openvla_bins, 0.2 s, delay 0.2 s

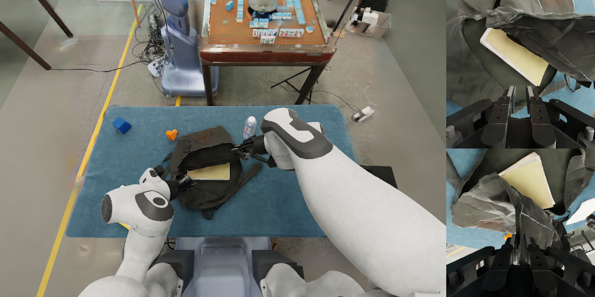R 58 4 743, -72 14 68, -44 67 -60, 10. L -133 147 725, 47 0 88, 62 -70 -34, 16. Camera 890, -1 -39 -92

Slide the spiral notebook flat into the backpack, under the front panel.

128 128 128 128 128 128 1 141 130 140 120 124 115 0
